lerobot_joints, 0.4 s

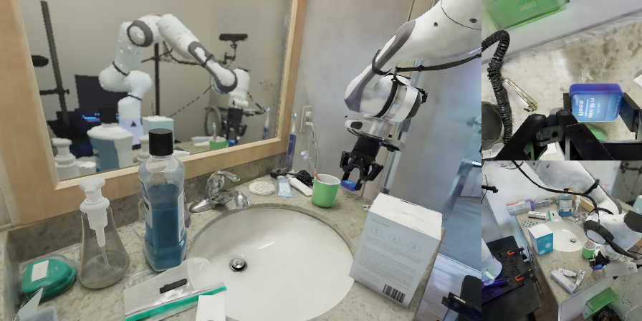R joints 3 33 -41 -110 42 125 -134, 521 -312 52, 9 20 -98, -94 33 -2, 52. Camera 285 466 366, 66 -67 -34, -70 -71 6
{"j1.pos": 2.5, "j2.pos": 32.8, "j3.pos": -41.1, "j4.pos": -109.8, "j5.pos": 42.1, "j6.pos": 124.8, "j7.pos": -134.4, "grip.pos": 59}

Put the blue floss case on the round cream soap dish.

{"j1.pos": 5.4, "j2.pos": 28.2, "j3.pos": -43.7, "j4.pos": -109.6, "j5.pos": 41.1, "j6.pos": 124.7, "j7.pos": -111.2, "grip.pos": 12}
